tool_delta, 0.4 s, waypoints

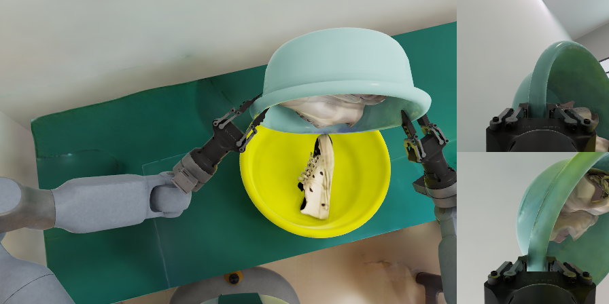R 400 760 337, -51 -48 71, -83 5 -56, 28. L 75 714 338, 70 -40 60, 71 27 -65, 28. Camera 1085, 0 95 30, 100 0 0

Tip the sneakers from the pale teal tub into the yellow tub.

R497513487495487489472 L496519477499513510472
